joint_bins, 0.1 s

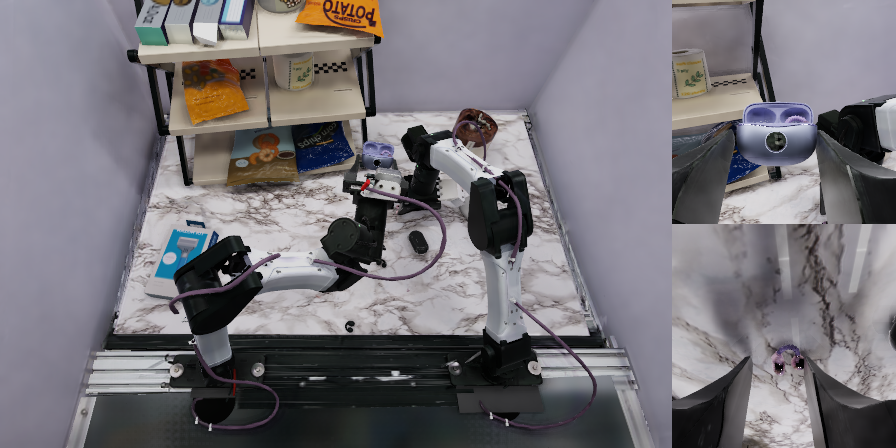R joints 17 130 105 -65 2 110, 421 -144 19, 0 -3 -100, -100 5 0, 42. L joints -64 101 59 75 -50 28, 329 -36 320, 92 -15 35, -14 -99 -3, 63. Camera -184 54 959, 50 -1 -86, -1 -100 1

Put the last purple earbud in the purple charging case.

128 128 128 128 128 128 102 128 128 128 128 128 128 54
